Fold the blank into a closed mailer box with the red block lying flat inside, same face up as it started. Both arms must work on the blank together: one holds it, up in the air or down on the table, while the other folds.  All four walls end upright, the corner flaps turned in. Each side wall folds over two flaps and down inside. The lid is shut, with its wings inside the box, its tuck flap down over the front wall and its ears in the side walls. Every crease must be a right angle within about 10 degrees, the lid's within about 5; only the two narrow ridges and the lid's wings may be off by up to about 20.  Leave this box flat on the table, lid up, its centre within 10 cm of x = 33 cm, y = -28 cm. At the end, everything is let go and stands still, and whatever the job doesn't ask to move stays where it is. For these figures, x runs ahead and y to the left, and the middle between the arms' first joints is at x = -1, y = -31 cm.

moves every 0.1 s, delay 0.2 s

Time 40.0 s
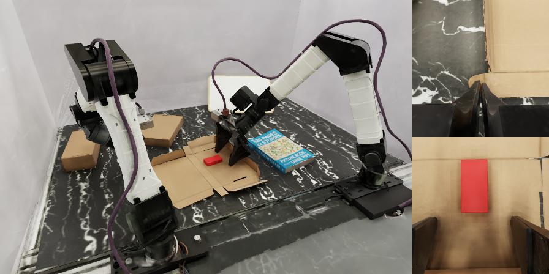C531 R512623424429558461453501588088 L451622414567563539548502412000

R502502500
R502502500
R502502500
R502502500
R502502500
R502503500 L500496501501500499534
R502503500 L500493501501500499534
R502503500 L500493502501500499529
R502504500 L500494503501499499500
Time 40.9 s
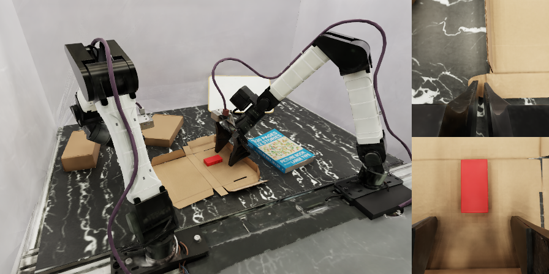C531 R512623424429558461453501588088 L451622415567563539548503412018

R502504500 L500496504501499498500
R502504500 L499497505501498498500
R502504499 L499500505
R502504499 L498503504
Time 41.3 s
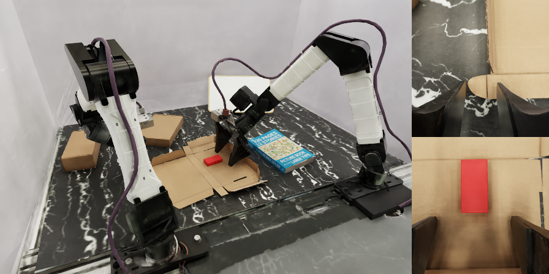C531 R512623424429558461453501588088 L451621415567563540549503413034

R502503500 L498506504
R502504499 L499508502
R501503499 L499511501
R501503500 L500513500
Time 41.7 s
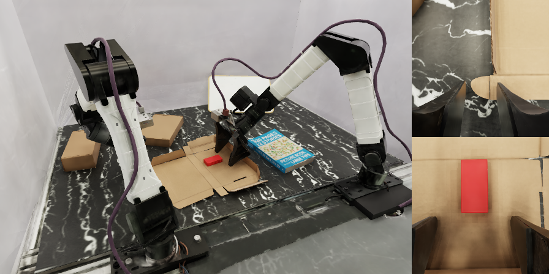C531 R512623424429558461453501588088 L450621416567562541549504413034

R501503499 L501513498
R501503500 L502512497498500497500
R501503500 L503512496497500496500
R501503500 L503512496497500496500
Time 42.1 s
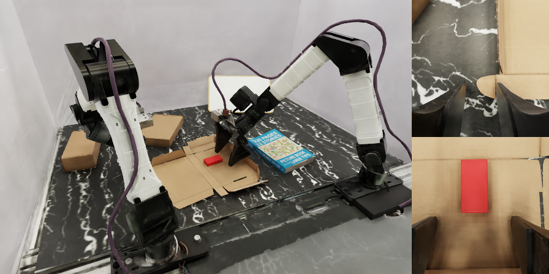C531 R512623424429558461453501588088 L449621417566562542549507413034

R501503500 L503512495497500496500
R501503499 L503512495497500497500
R501503500 L502511496497500497500
R502503499 L501507497
R501503500 L500503498
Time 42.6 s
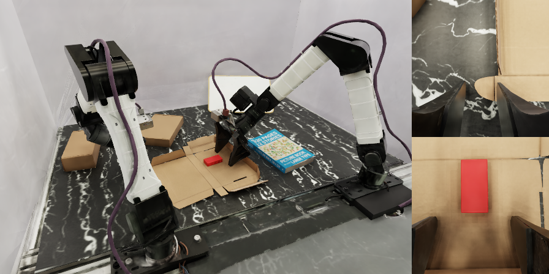C531 R512623424429558461453501588088 L450623417567562542549505413034

R501503499 L500503498
R501503499 L499503497
R501503500 L500503497
R501503500 L500503497
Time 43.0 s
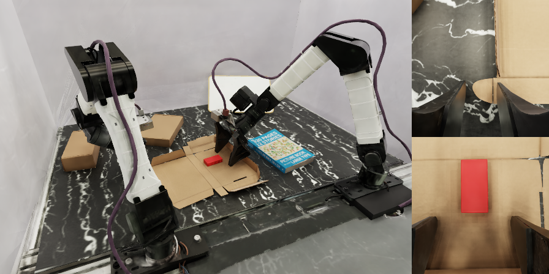C531 R512623424429558461453501588088 L451624417568560542550504413034

R501503500 L500503498
R502503499 L500503498
R502503499 L500502498
R501503500 L500502498
R501503500 L499502498
R501503500 L499499498
R501503499 L499495498
R501503500 L503494491499500495500
R501503500 L507492485500501490500
R501503500 L513492488502501486500
R501503500 L518492495505500484500
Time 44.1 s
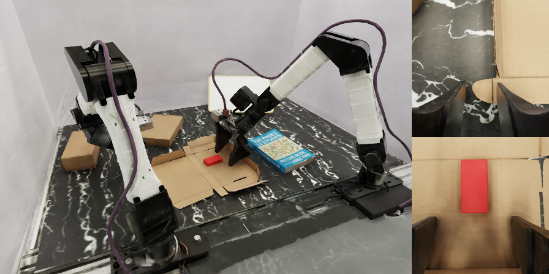C531 R512623424429558461453501588088 L451624416569559541549504413034

R501503499 L516492500505500488500
R501503500 L518492504505500489500
R501503500 L517492507505500490500
R501503500 L516493509505500491500
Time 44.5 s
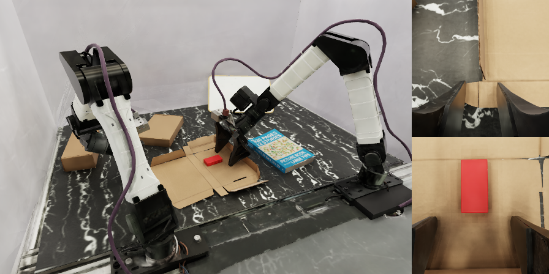C531 R512623424429558461453501588088 L453623414575550543549500413034

R501503500 L514493508505500493500
R501503499 L515493509505500493500
R501503500 L517493510506500492500
R502503500 L520494511506501491500
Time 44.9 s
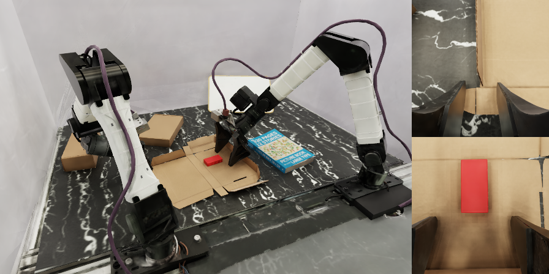C531 R512623424429558461453501588088 L455623414577546544550499413034

R501503500 L517494512507501493500
R501503500 L512494511507501495500
R501503499 L508494510506501497466
R501503499 L505494509505500499466
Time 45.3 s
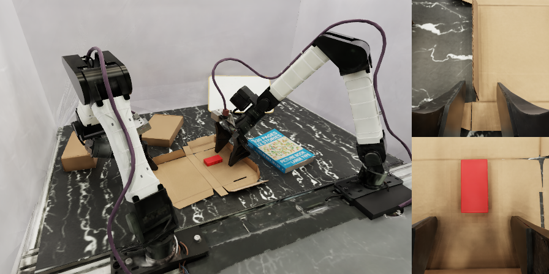C531 R512623424429558461453501588088 L459623415580539545550496413034

R501503499 L504495509505501500477
R502503500 L503495507504501501500
R502503500 L503495507504501501500
R502503500 L503495507504501501500
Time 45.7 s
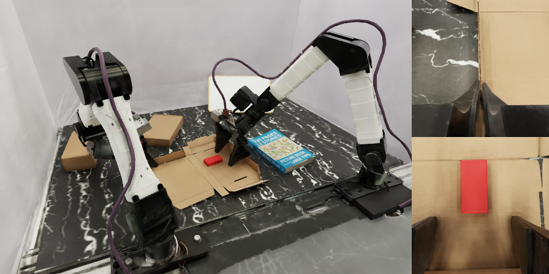C531 R512623423429558461452501588088 L460623415581536545550496413001

R502503500 L503495507504501501500
R502503500 L503495506503500501500
R502503500 L503495506503501500500
R502503500 L503495506503501501500
R502503500 L503495506503501501500
R502503500 L503495506503501500500
R502503500 L503495506503501501500
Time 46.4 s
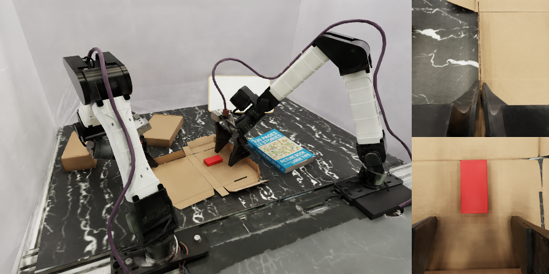C531 R512623423429558461452501588088 L460623415581536546550496414001

R502503500 L503495506504501501500
R502503500 L503495506503501500500
R502503500 L503495506504501501500
R502503500 L503495506503501501500
R502503500 L503495506503501500500
R502503500 L503495506503501501500
R502503500 L503495506504501501500
R502503500 L503495506503501501500
R502503500 L503495506504501501500
R502503500 L503495506504501501500
R502503500 L504491506503501502500
R502503500 L504486506502501503500
R502503500 L505481507501501505500
R502503500 L506476508500501506500
R502503500 L508471507499500506500
R502503500 L510468506498500505500
R501503500 L512468506497499504500
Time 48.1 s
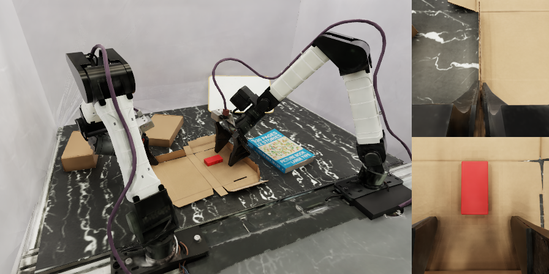C531 R512623424428558461452501588088 L460621417579541544549499413001

R501503500 L514469507497499503500
R502503500 L516472508497499503500
R502503500 L517474509497499502500
R502503500 L518476509498499501500
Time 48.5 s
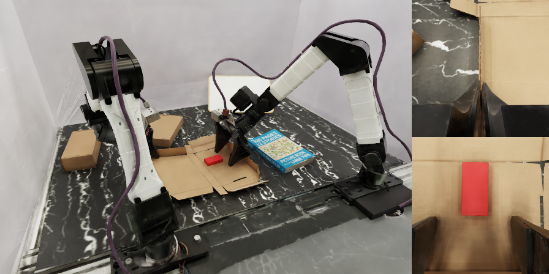C531 R512623424428558461452501588088 L462616418576549543549501413001

R502503500 L517480507
R501503501 L517482506498499498500
R501503501 L517483506498499498500
R501503501 L519484506
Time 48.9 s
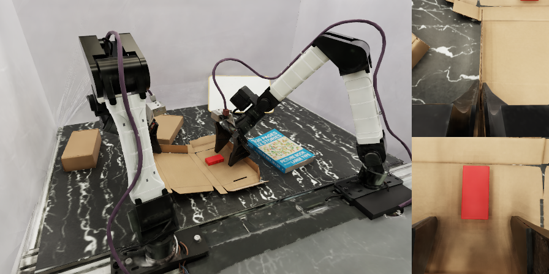C531 R512623423428557460452501588088 L464613420572555542549501413002

R501502501 L518485505500501497500
R501502501 L517487505501501496499
R501503500 L516488504501501495499
R501502501 L515487504501501494499
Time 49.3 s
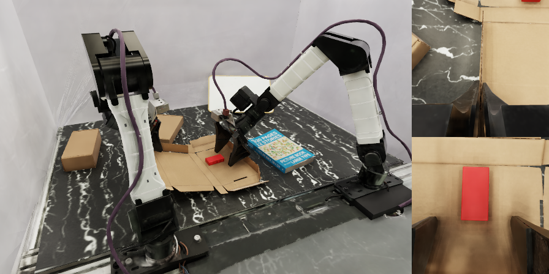C531 R512623424428557460452501588088 L464612421570558541551500414002

R501502500 L515487504502502494499
R501502500 L515486504502502494499
R501502500 L515486504502502494499
R501502500 L515486504502502494499
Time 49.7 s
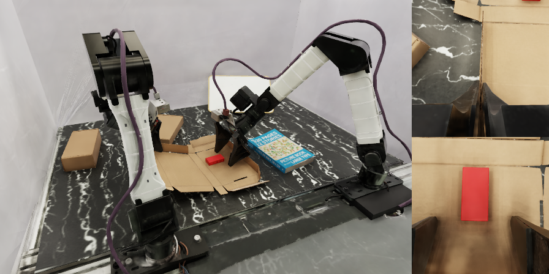C531 R512623424428557461452501588088 L464612421569559541551500414002

R501502500 L515486504502502494499
R501502501 L515486504502502494499
R501502500 L514486503502501494499
R501502500 L513486503502501494499
R501502501 L511487503502500494499
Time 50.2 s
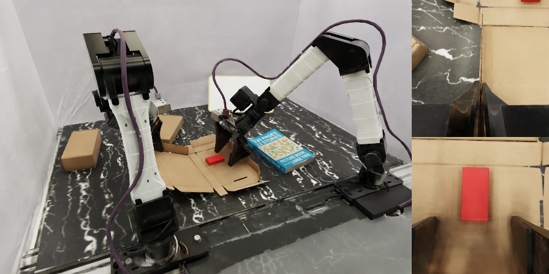C531 R512623424428557461452501588088 L465612421570559541550500413002

R501502500 L510488503502501494499
R501502500 L509488503502501494499
R501502501 L509489502502501494499
R501502500 L509489502502501494499
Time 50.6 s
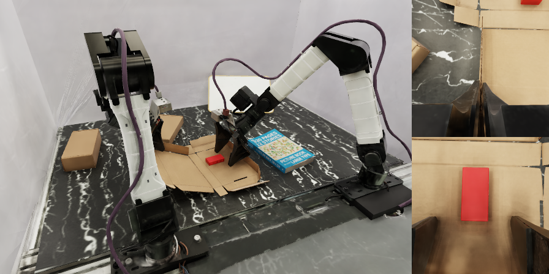C531 R512623424428557461452501588088 L466611421570559541550500414002

R501502500 L508490502502501494499
R501502501 L508490502502501495499
R501502501 L508490502502501495499
R501502500 L508491502502501495499
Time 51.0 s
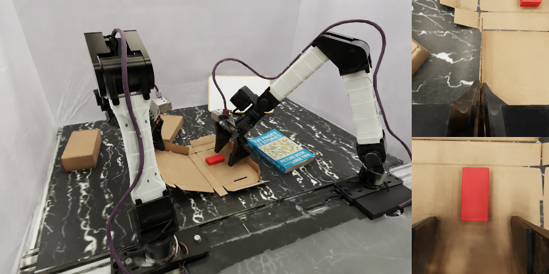C531 R512623424428557461452501588088 L466611421570558541550500413002

R501502500 L508491502502501495499
R501502500 L508491501502501495499
R501502500 L508491501502501495499
R501502500 L507491501502501495499
R501502501 L507491501502501495499
R501502500 L507491501502501496499
R501502500 L507492501502501496499
R501502500 L507492501501501496499
R501502500 L507492501501501496499
R501502500 L507492501501500496499
R501502501 L507492501501500496499
R501502500 L507492501502501496499
R501502500 L507492501502501496499
R501502500 L507492501502501496499
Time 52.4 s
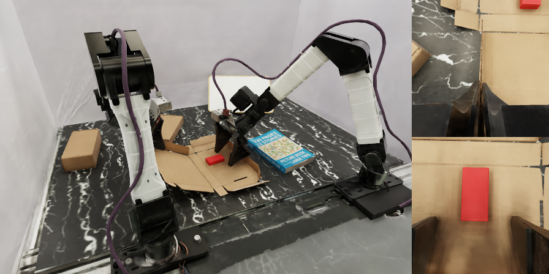C531 R512623424428557461452501588088 L466611422571558541550500414002

R501502501 L507492501502501496499
R501502500 L505490503504503495499
R501502500 L504488506506505495499
R501502500 L504485506508505491499
R501502500 L502483505509504488499
R501502501 L500485504510502486499
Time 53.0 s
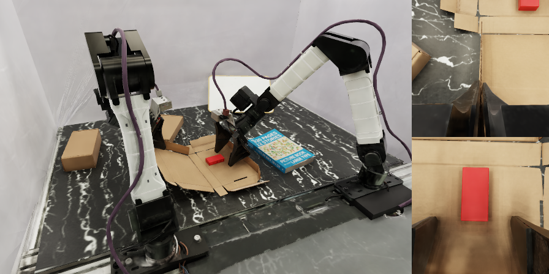C531 R512623424428557461452501588088 L467610422572556540548501412002

R501502500 L498487503510500485499
R501502500 L496489502508499487499
R501502500 L497489503507499488500
R501502500 L498488504507499489500
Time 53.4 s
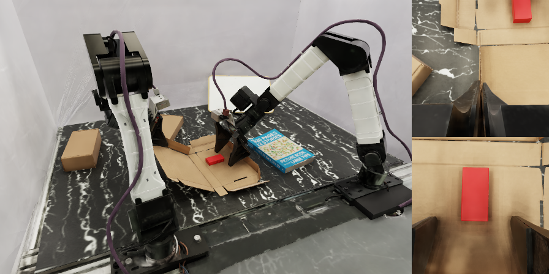C531 R512623424428557461452501588088 L469608422578548540545502411001

R501502501 L499487504507499488500
R501502501 L500486504507498489500
R501502500 L500486505506498490500
R501502500 L501485505506498491500
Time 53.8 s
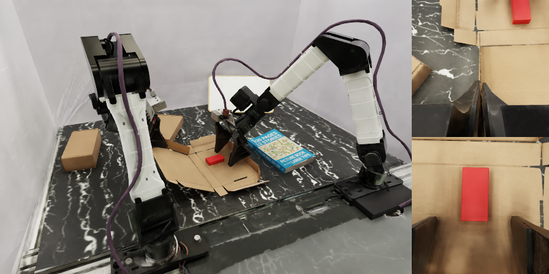C531 R512623424428557461452501588088 L468609422580544541545501411001

R501502500 L501485505506498492500
R501502501 L501485505506498492500
R501502500 L501485505506498492500
R501502500 L501486505506499492499
R501502501 L501488505505499494499
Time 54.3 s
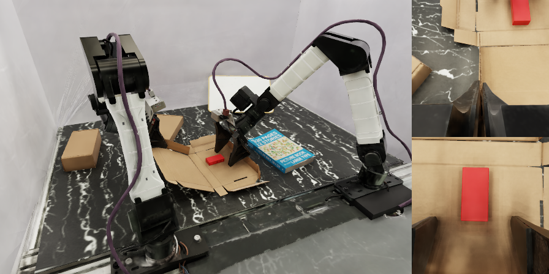C531 R512623424428557461452501588088 L468609422580542542546501411002

R501502501 L502490505505500495500
R501502500 L502493505504500497500
R501502500 L501496504
R501502500 L498501503
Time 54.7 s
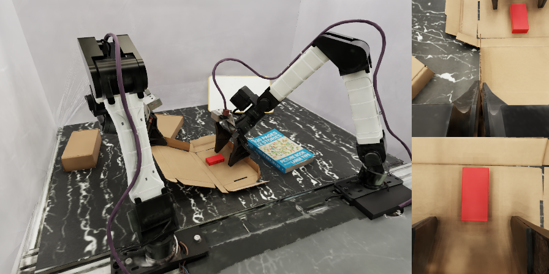C531 R512623424428557461452501588088 L468606422583535544547501412001

R501503500 L496504502500500505500
R501503500 L495504501500500505500
R501502500 L495504501499500505500
R501502500 L496504500499500504500
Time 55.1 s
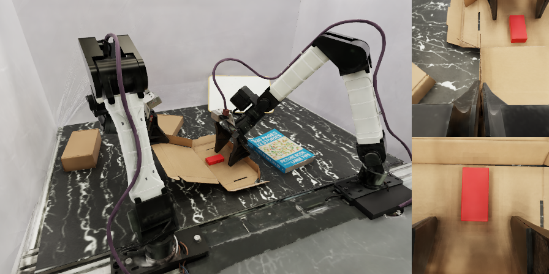C531 R512623424428557461452501588088 L470604423584531545547501412001

R501502500 L496504500499500504500
R501502500 L496504500499500504500
R501503500 L496504500499500504500
R501502500 L496504500499500504500
R501502500 L496504500499500504500
R501502500 L496503500500500504500
R501502500 L496503500500500504500
R501502500 L499503500500500501500
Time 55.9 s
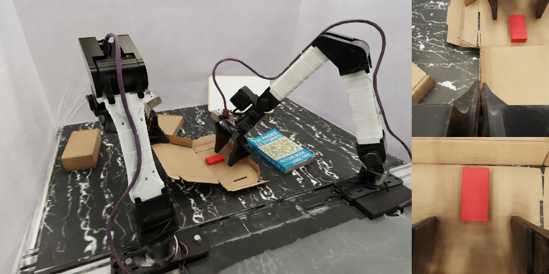C531 R511623424428557461452501588088 L470604423584532545547500412001

R501502500 L501502499499500498500
R501502500 L501505499500500497500
R501502500 L501507499500500496500
R501502500 L501507499500500496500
R501502500 L502510500500500496500
R501502500 L502512500500500495500
R501502500 L502513500500500495500
R501502500 L502514500500500495500
R501502500 L502514500501500497500
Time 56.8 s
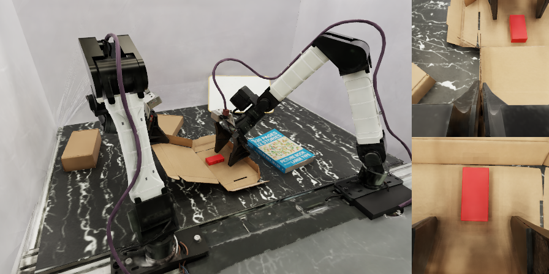C531 R511623424428557461452501588088 L470604423584531545547500412001

R501502500 L502515499
R501502500 L502515499
R501502500 L502515499
R501502500 L502514498
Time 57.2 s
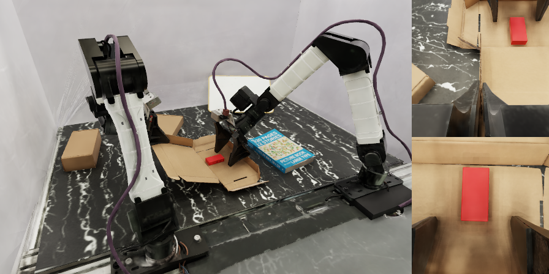C531 R511623424428557461452501588088 L470605424584530545547499412001

R502502500 L502514498
R502502500 L502514498
R502502500 L502514498
R502502500 L501514498
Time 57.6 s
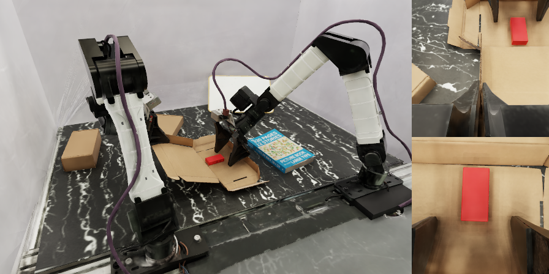C531 R511623424428557461452501588088 L470605424584529545547500412001

R502502500 L501514497
R502502500 L501513497
R502502500 L500513497
R502502500 L499513496
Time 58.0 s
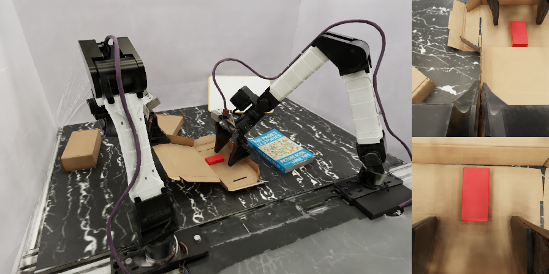C531 R511623424428557461452501588088 L470605424585526546548500412001

R502502500 L499512496498501502500
R501502499 L499511496497501502500
R502502499 L499510496497501502500
R502502499 L499509496497501502500
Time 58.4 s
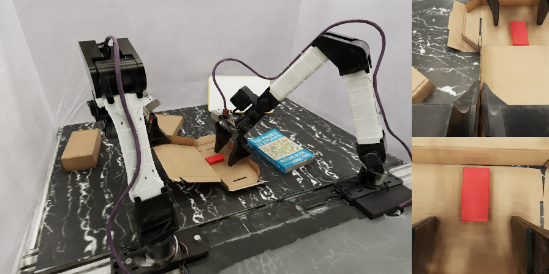C531 R511623424428557461452501588088 L471606424585525546548500412001

R501502499 L499506496498501502500
R502502499 L500503497
R501502499 L500500497
R501502499 L501498498
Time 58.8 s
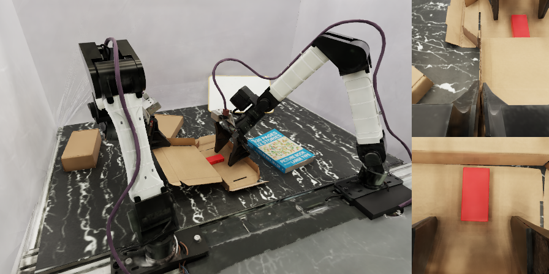C531 R511623424428557461452501588088 L470608424585527545547501412002

R501502499 L502496498498499498500
R501502499 L502496498498499498500
R502502499 L502496498498499497500
R501502499 L502496498498499498500
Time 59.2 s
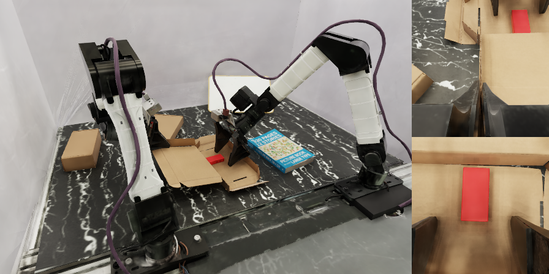C531 R511623424428557461452501588088 L470609424585529545546502411001

R502502499 L502496498498499498500
R501502499 L502496498498499498500
R501502499 L502496498
R502497499 L502496498
R501491499 L501496499
R501479501 L501496499
